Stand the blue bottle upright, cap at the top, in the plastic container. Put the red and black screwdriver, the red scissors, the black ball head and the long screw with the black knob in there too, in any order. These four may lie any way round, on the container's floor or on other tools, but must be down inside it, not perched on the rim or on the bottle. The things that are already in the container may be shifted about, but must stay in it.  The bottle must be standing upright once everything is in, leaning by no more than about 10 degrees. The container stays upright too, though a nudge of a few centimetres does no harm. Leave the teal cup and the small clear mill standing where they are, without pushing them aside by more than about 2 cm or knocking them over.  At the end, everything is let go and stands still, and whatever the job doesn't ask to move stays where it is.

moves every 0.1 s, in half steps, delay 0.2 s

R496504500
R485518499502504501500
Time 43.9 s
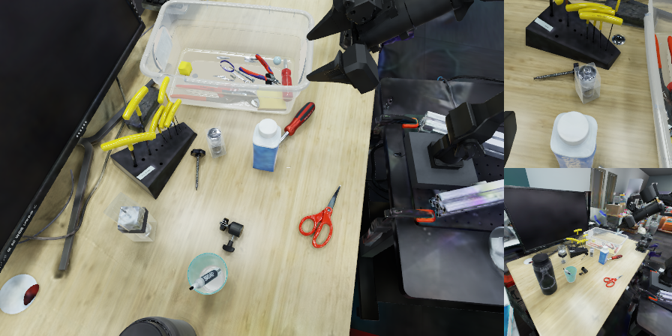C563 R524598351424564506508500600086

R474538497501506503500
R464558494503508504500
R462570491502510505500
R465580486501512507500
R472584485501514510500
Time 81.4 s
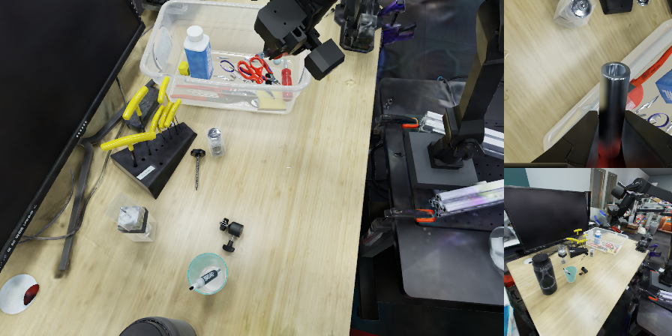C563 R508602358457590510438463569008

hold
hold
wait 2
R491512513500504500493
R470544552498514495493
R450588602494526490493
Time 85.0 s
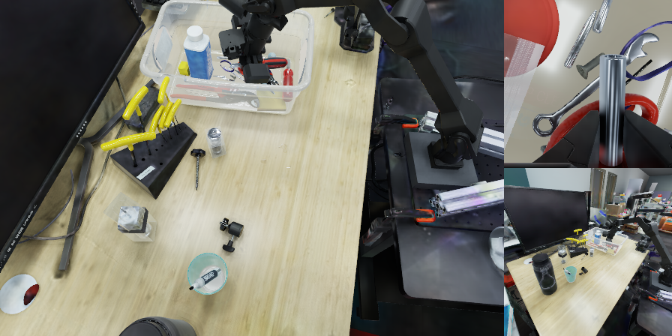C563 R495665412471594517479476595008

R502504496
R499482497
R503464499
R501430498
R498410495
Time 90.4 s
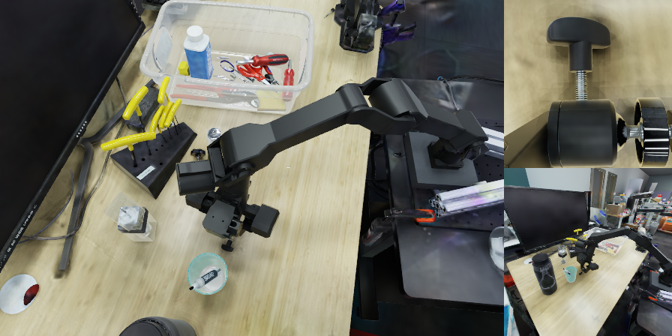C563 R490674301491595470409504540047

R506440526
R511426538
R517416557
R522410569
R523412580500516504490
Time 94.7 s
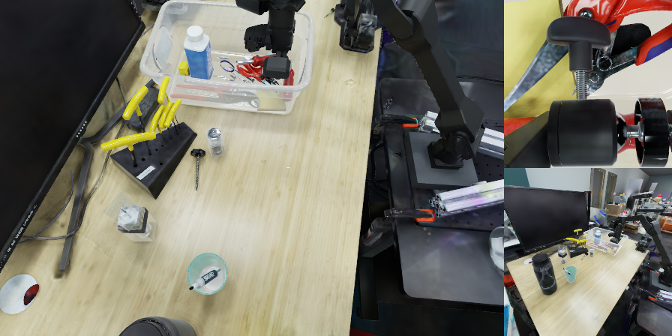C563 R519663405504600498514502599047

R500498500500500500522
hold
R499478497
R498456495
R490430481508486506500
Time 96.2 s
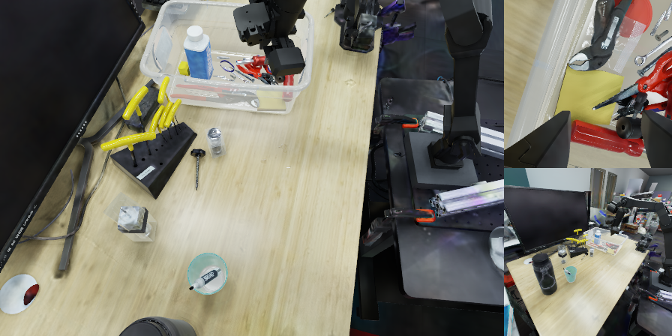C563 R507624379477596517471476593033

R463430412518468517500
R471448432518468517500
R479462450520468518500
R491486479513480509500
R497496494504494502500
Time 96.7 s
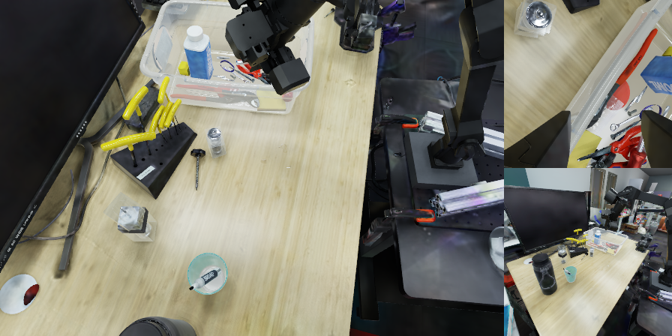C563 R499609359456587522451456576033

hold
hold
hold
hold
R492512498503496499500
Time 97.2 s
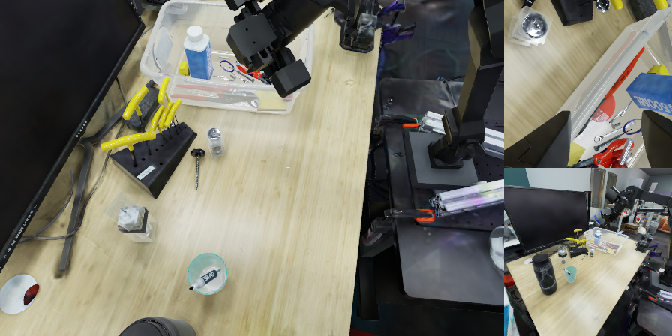C563 R498607358453585523448452571033

R467540489510484494500
R441582475521468486500
R419618461528456481500
R415646452532448479500
R421660444536444476500
R435662444535444478500
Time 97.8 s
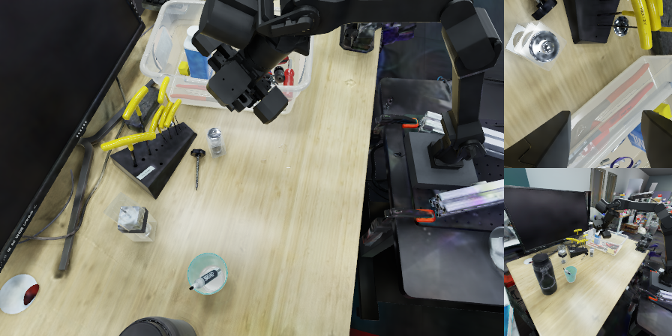C563 R484629351455586523426450545033

R453650448531450480500
R471622457525460484500
R484576475516476491500
R494530490506490497500
hold
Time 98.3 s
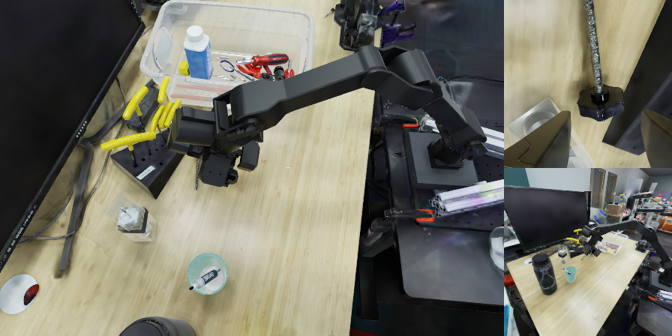C563 R475661340459588526410457502033

hold
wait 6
R493510501
R488520501
R485526499
R487524500
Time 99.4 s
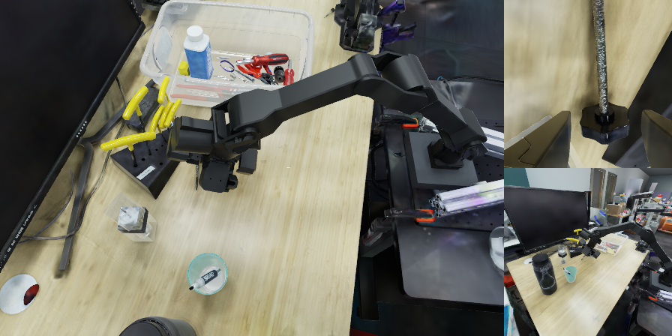C563 R473664339459587526409458499033

R489524503
R488526505
R488522505
R491518504501498498489
R492516507501498498489
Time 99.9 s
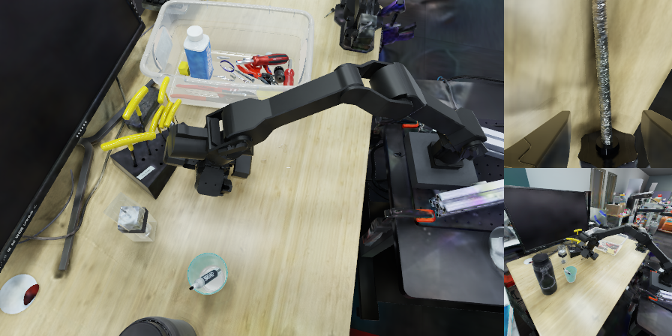C563 R470671340459587526409458500033

R494514503500500500474
R495510502500500500484
R497506501500500500489
R501504498
R500488491
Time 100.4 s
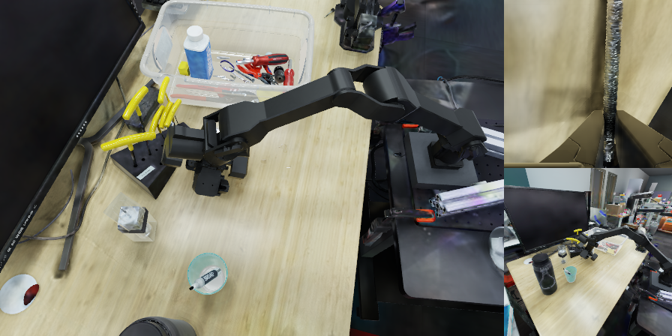C563 R469673341459587526409458499004

R501470485
R500440479
R500422479
R504396493504494505497
R509384505509490509497
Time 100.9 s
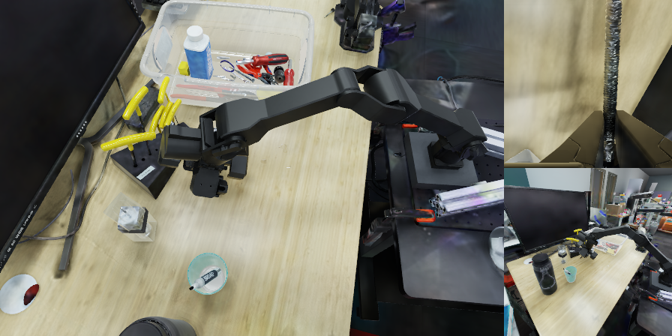C563 R469666338460588526409458499004

R515382524510488510497
R516388538510488510497
R521396554511488508497
R521400561511488508497
R523404571509488509497
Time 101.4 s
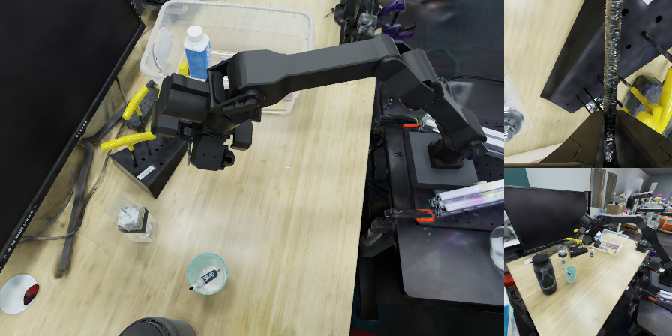C563 R471638342451583527413452489004

R524410579509488509497
R526414582510488510497
R526418582510488510497
R525422588510488510497
R525424588509488509497
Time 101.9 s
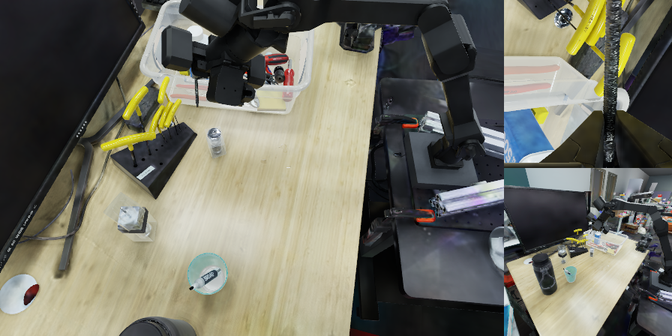C563 R476615361441576528419446476004

R526428591509488509497
R528428595510488510497
R521444575509488512497
R514462555510488510497
R504482522506492506497
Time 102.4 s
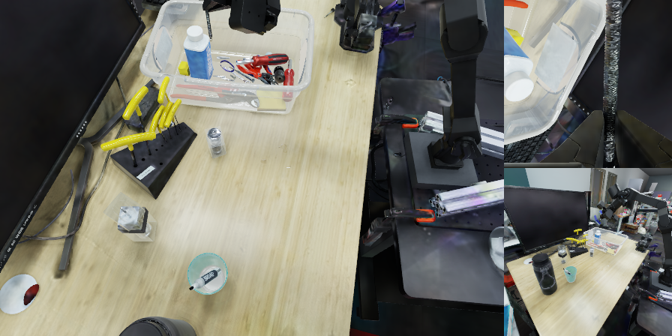C563 R482595386431568526428441463004

R503496506
R499500497
hold
hold
hold
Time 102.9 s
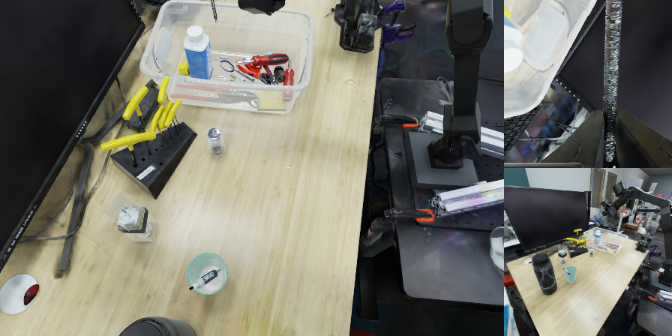C563 R482593388428565524432440459004

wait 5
R496538512495500493497
R486638543481502476497
R494748574463504460497
R521810579449506452497
R548784562449508456497
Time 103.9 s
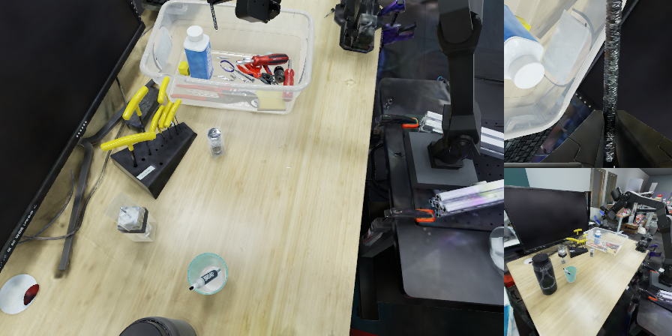C563 R481609393435573520425444465004

R548688533465506472497
R523576512484502491497
R504514502
R496496498
hold
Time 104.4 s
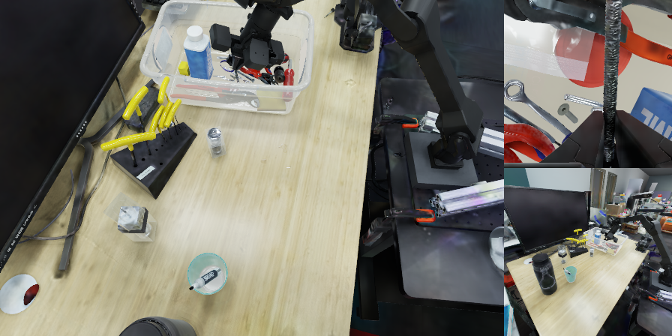C563 R491658404457590497411457484004

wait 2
R501510498
R503524499501502498497
R500524500
R498514499
R499514497
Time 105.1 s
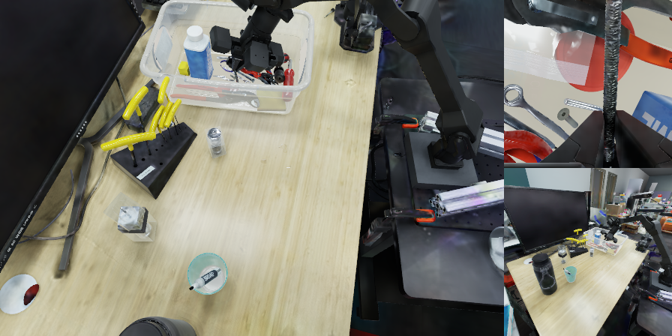C563 R490660403457590498411457484004

R501510498500500500522
R500504500500500500522
R502498501500500500519
R500496500
R502478496
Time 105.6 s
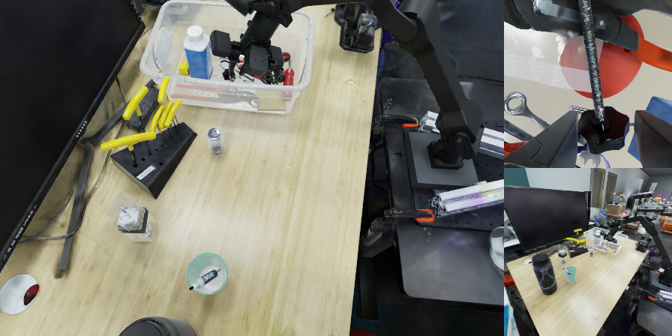C563 R491662403457590498411457484027

R500456491
R502426483508498498500
R505410473518498496500
R507398465522496496540
R508390459522496498540
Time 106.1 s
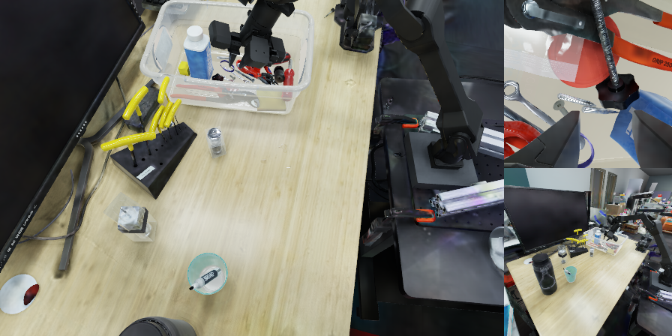C563 R491652401458591500411458483025

R510404465521498495539
R510418469521498495517
R503454481513498498505
R500484496
hold
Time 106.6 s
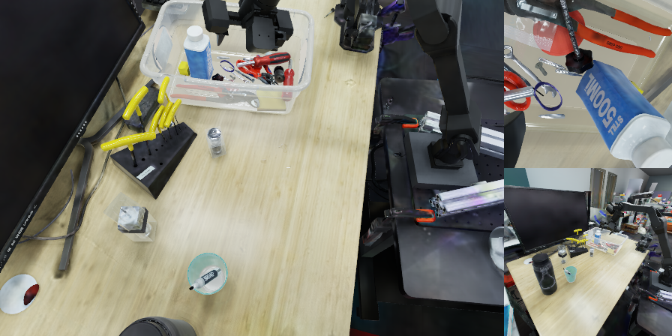C563 R492629393460590516410465472077

hold
hold
hold
hold
hold
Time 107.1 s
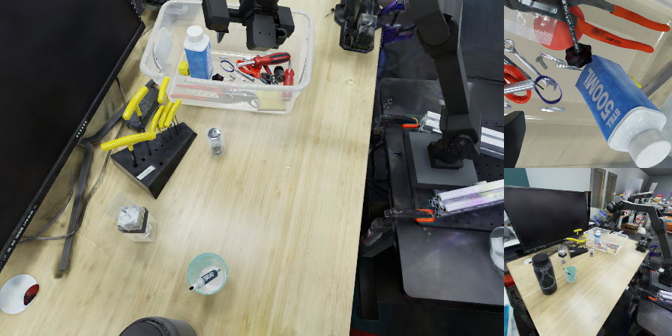C563 R492628393460590517410466472077

hold
hold
hold
hold
hold
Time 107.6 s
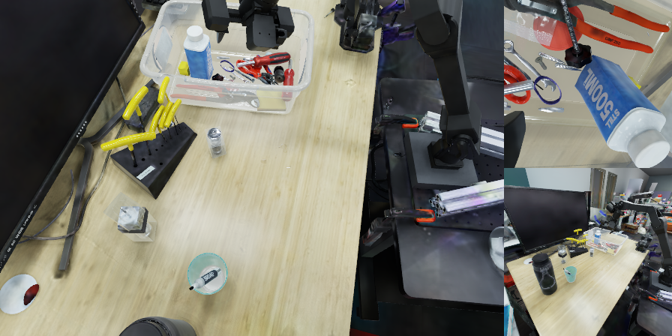C563 R492628393460590517410466472077

hold
hold
hold
hold
hold
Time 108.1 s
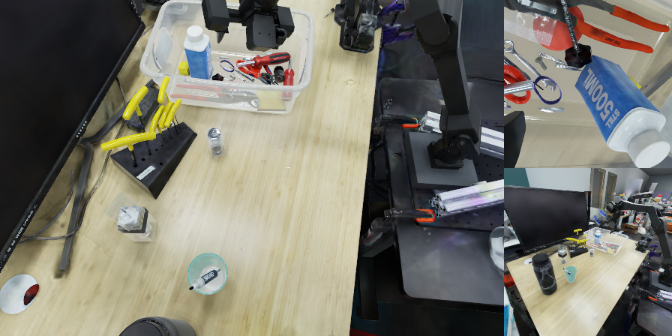C563 R492628393460590517410466472077

done
